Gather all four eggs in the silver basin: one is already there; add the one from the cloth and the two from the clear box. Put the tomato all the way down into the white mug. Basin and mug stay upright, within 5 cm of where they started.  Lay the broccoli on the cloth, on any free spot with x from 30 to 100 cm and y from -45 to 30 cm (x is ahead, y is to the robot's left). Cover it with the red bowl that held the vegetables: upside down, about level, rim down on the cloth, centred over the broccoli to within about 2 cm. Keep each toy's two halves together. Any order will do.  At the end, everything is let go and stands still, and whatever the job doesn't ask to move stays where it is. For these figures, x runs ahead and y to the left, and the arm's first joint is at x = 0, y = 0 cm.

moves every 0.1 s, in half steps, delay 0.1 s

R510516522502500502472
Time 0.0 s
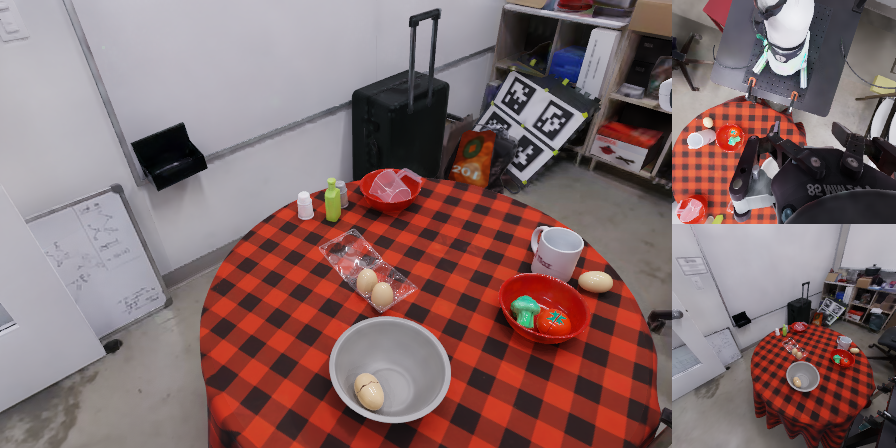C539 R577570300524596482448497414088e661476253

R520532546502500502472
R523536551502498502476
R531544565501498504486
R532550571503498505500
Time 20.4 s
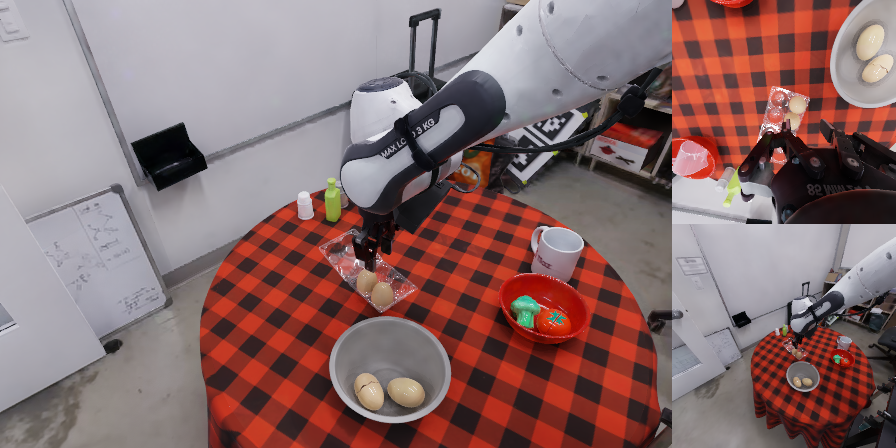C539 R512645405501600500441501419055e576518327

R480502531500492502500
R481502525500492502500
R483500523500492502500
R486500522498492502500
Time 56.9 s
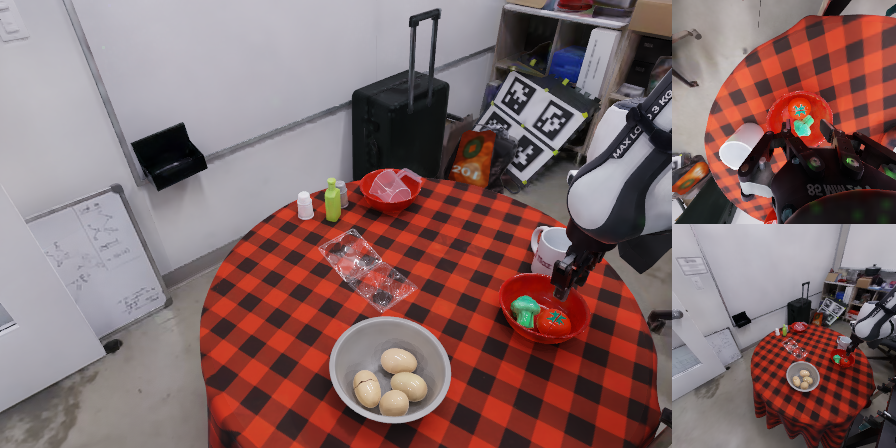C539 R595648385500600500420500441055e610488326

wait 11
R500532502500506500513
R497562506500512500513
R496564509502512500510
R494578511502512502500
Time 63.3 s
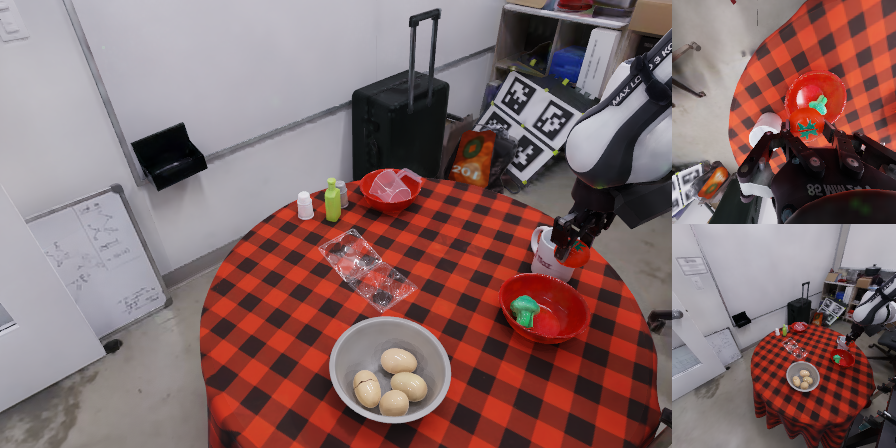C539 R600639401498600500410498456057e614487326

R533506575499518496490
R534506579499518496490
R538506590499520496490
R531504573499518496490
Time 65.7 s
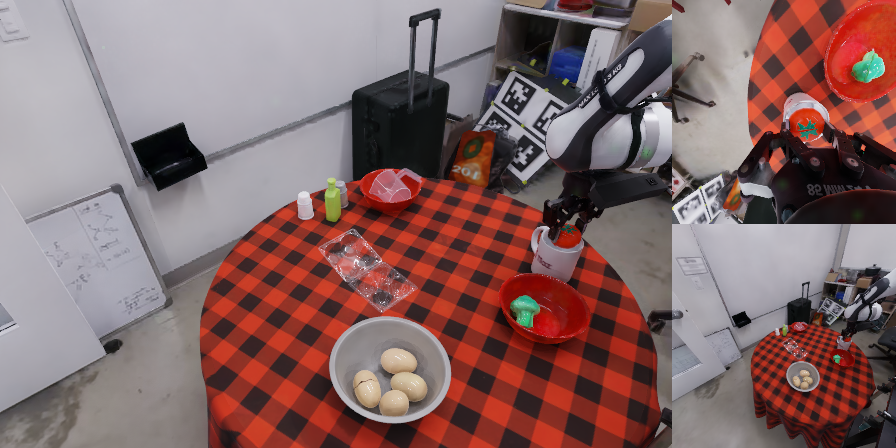C539 R611652426500600499404500472057e614506343

hold
hold
hold
hold
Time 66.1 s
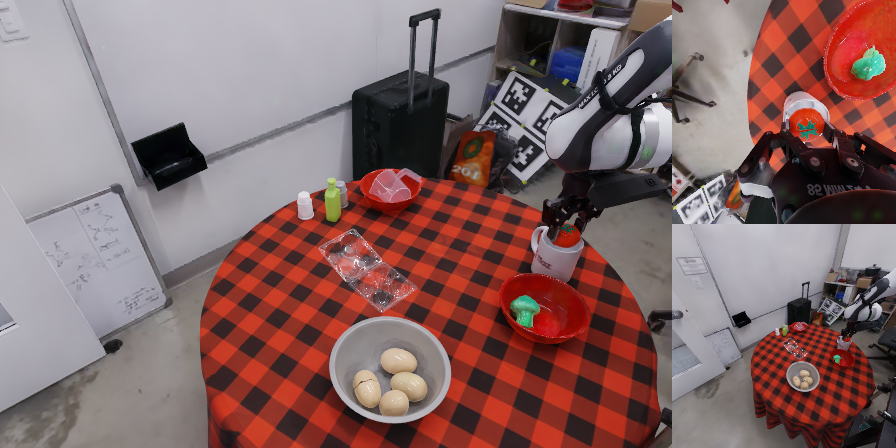C539 R611652427500600500404500474057e614506343

hold
R502500500500500498514
R502500500500500498510
R502500498500500498510
hold
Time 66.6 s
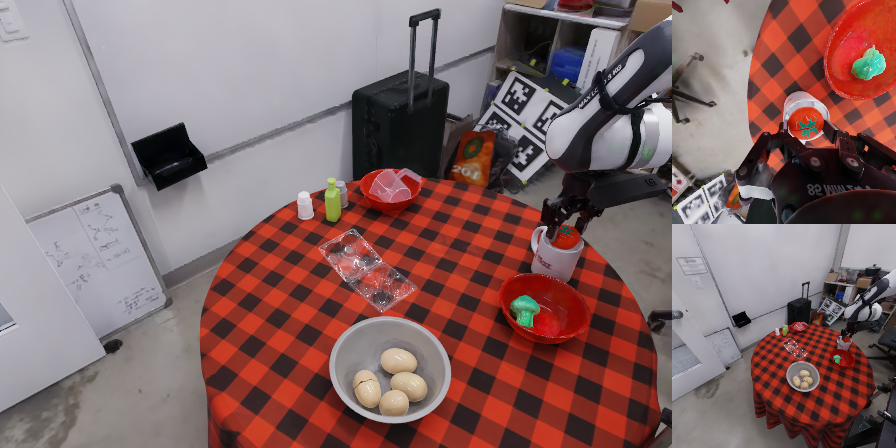C539 R611652427500600500404500474065e614506343

hold
hold
hold
hold
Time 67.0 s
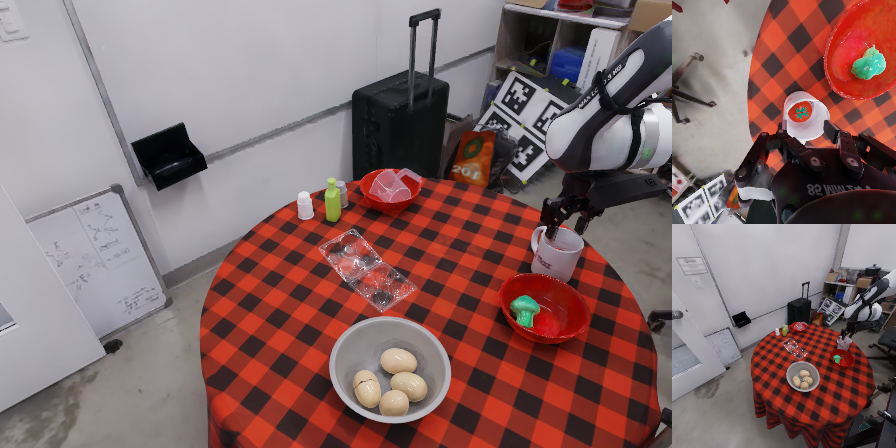C539 R611652427500600500403500474067e614506343

hold
hold
hold
R496478479501504504500
R489456459502508509500
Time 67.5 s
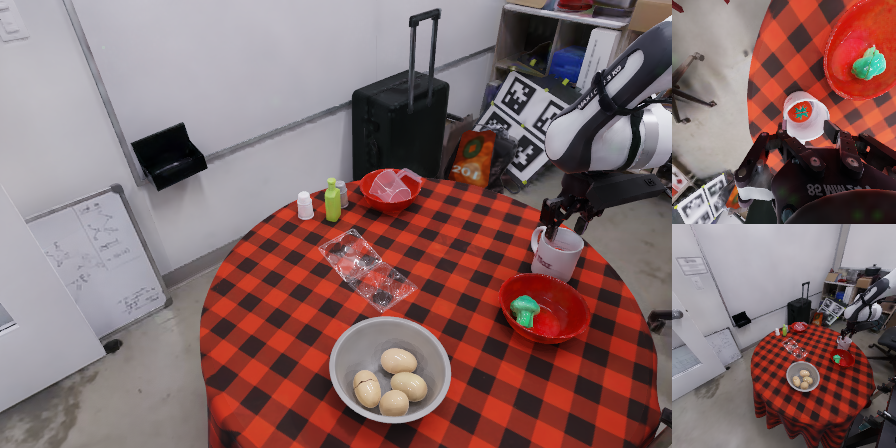C539 R610653427500600500404500474067e614505343

R476458433505514519500
R460460409507518528500
R454468398506520534500
R455474392508518534500
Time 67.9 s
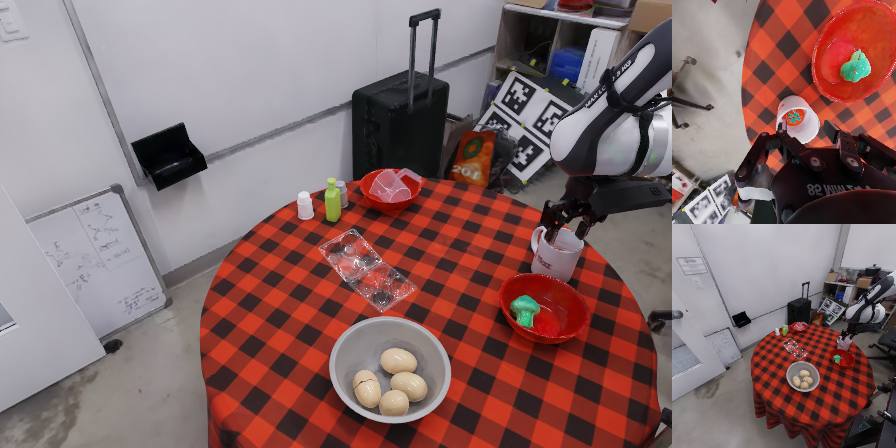C539 R607651421494600503402495481067e616501340

R461478393508518534500
R464478400510518532500
R466480406509518530500
R472478418509516528500
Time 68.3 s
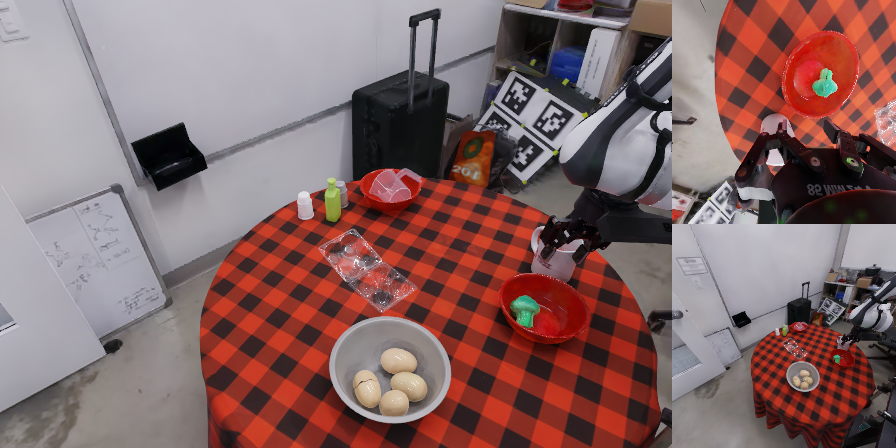C539 R600652407479597509403479491067e625496338

R478480431508512524500
R483480446509510520500
R487486461507508516500
R487494471506506513500
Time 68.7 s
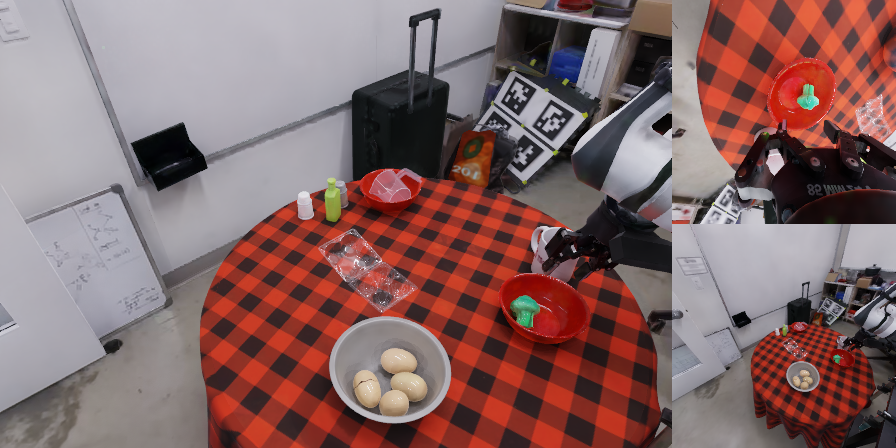C539 R596650396469594515405469498067e638495338

R486498477504504513500
R485500481502504511500
R487498483502504511500
R488496486504504509500
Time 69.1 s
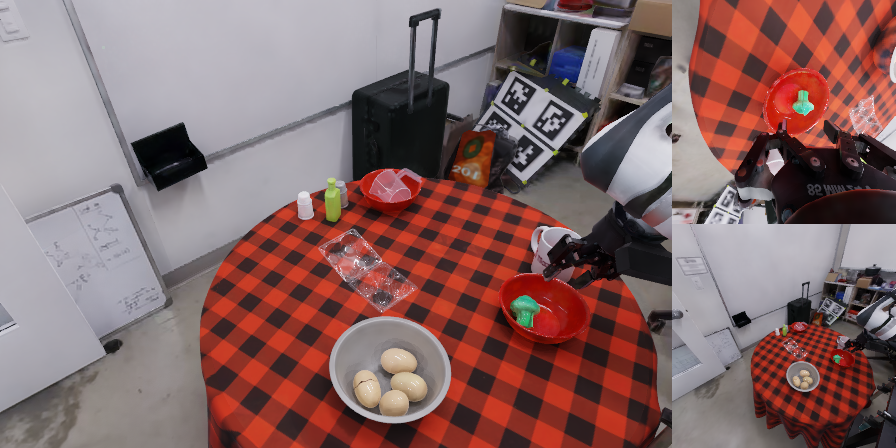C539 R594650392465592517407464500067e648499339

R488494486504504509500
R490494488502504509500
R495496493503502507500
R498494500
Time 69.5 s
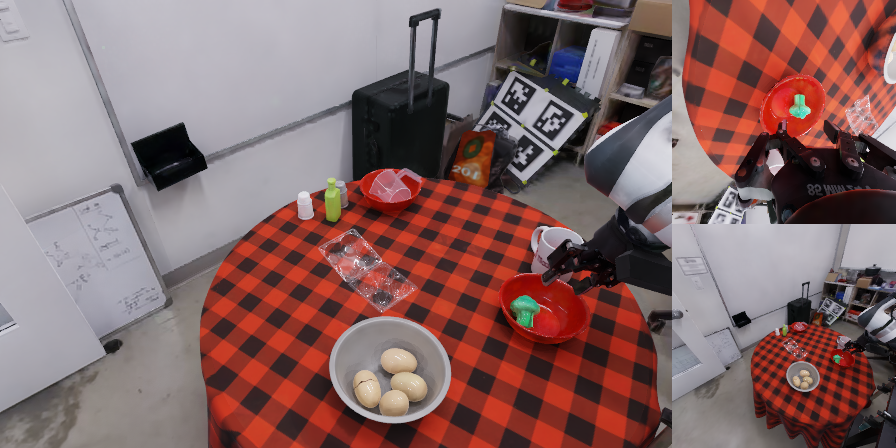C539 R593650390463591518408462503067e655503340

R497492504
R497490504
R497488506
R501490504
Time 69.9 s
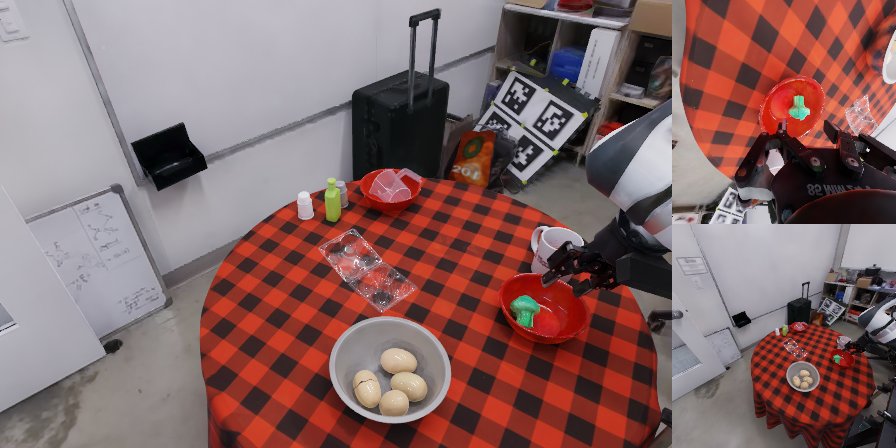C539 R592650389462590519408461503067e658504340

R504494503
R504498499
hold
hold
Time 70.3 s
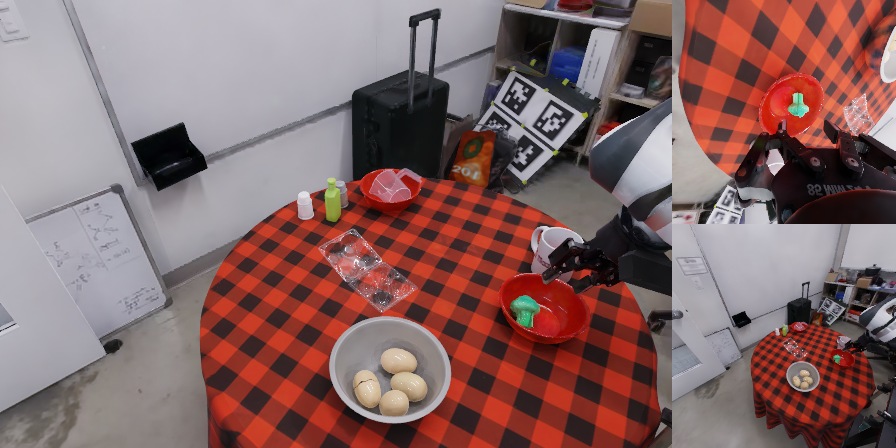C539 R593649390461590520408460501067e659504339

hold
hold
hold
hold
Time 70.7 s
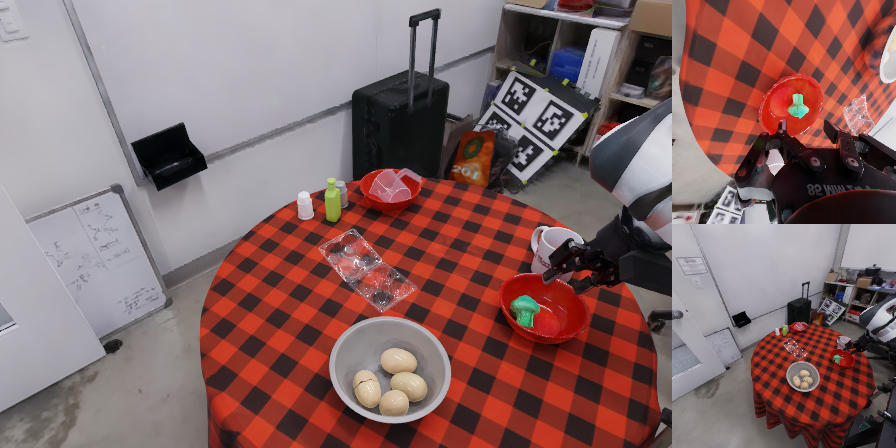C539 R593649390461590520408460502067e659504339

R486526512500494500495
R476552522500486500495
R473558524500486500500
R468572529500486500500
R469574527500488500500
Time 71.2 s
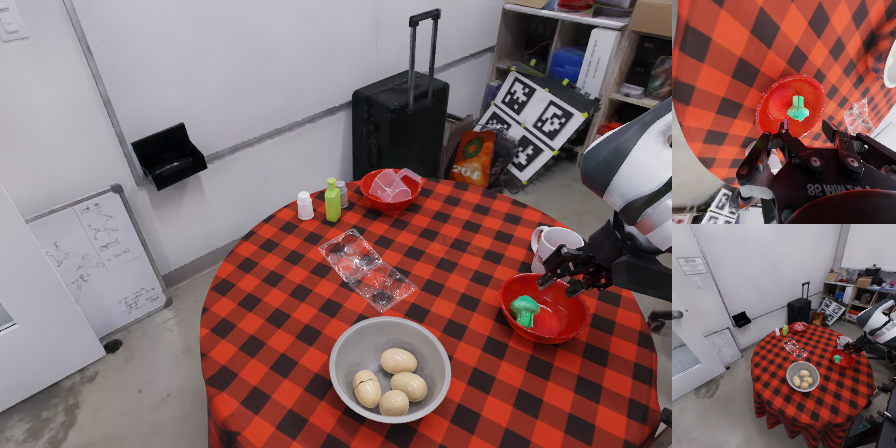C539 R590654390461590518408460498062e657507342

R473572527500490500500
R477566524500492500500
R484552521500494500500
R488544520
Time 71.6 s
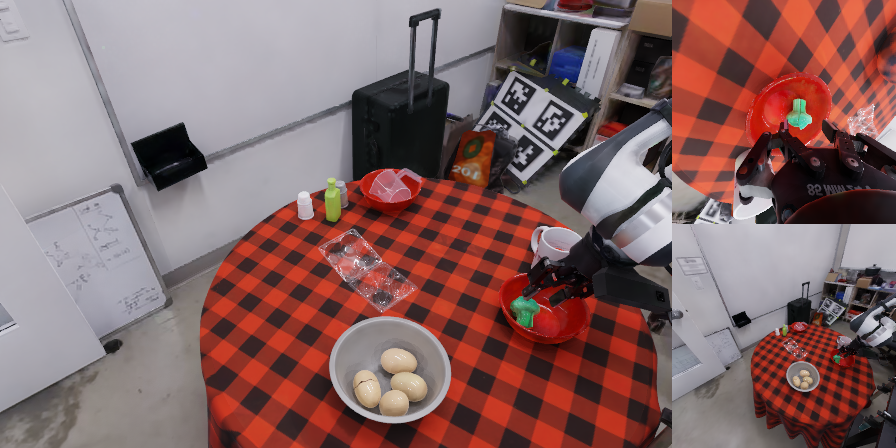C539 R586662392460590516408460495062e654515347

R490538519
R493534517
R493532515
R496532513
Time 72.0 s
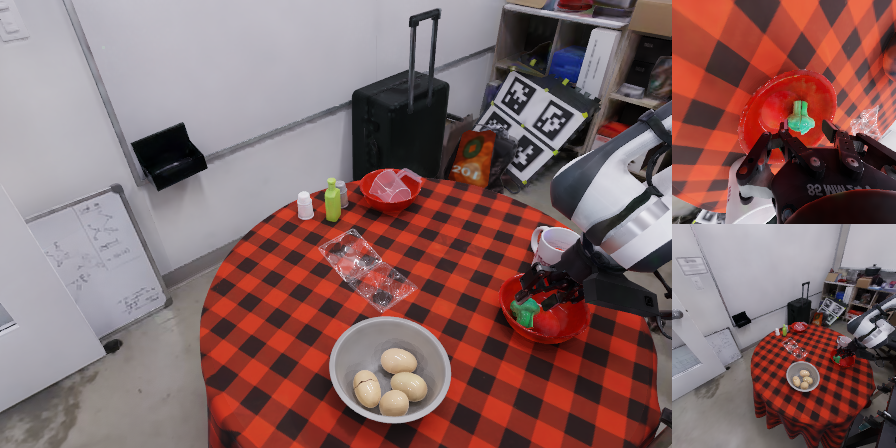C539 R584666393459590515409460494062e653519349

R496532513
R497532514
R500528512
R502524513
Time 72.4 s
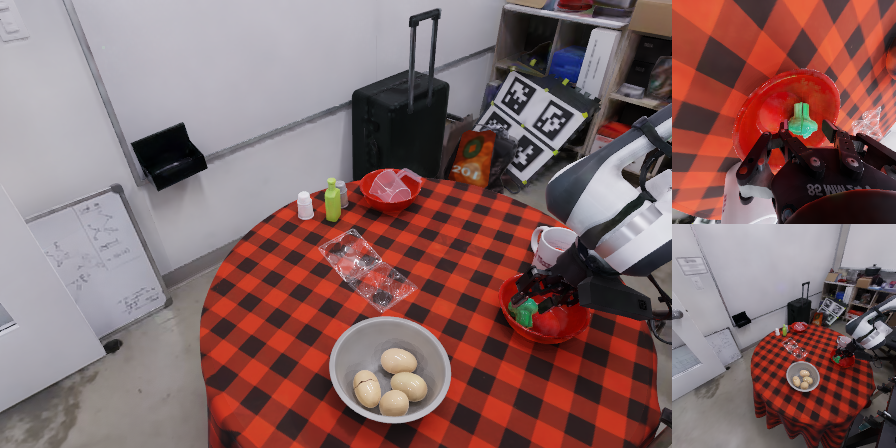C539 R583668393459590515409459494062e652521351

R502518511
R504514511
R504512511
R506512511
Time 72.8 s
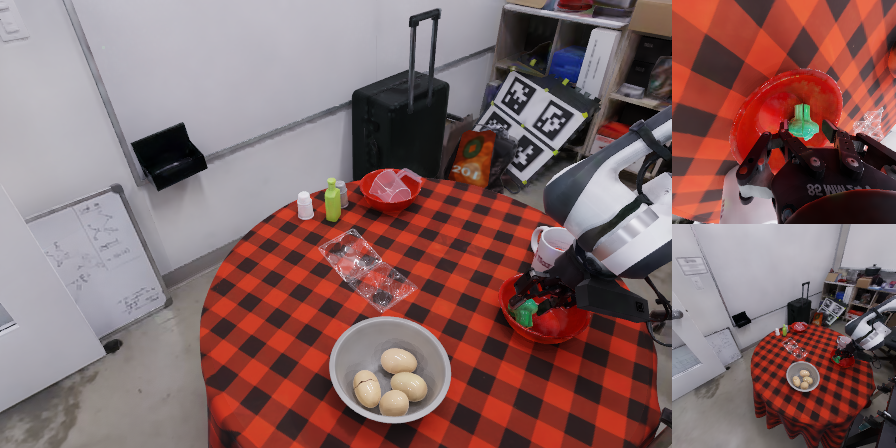C539 R583669394459590515409459494062e652523351

R504512509
R501508504
R500504502
hold
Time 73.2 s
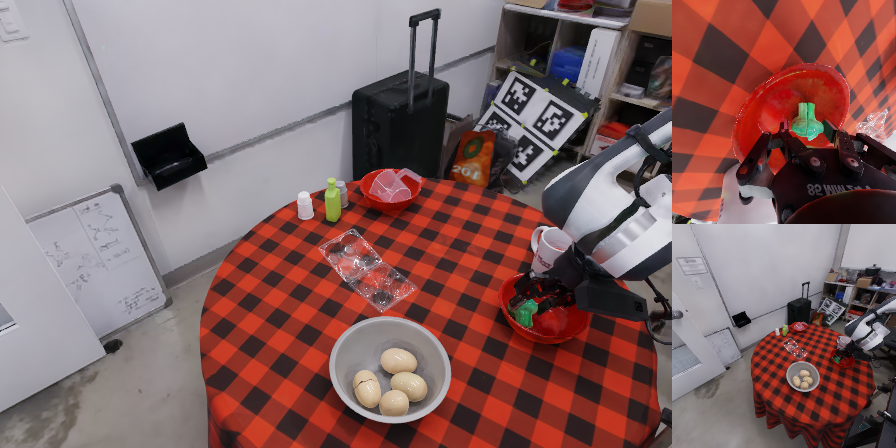C539 R583671395460590515408461492062e651524352

hold
hold
hold
hold
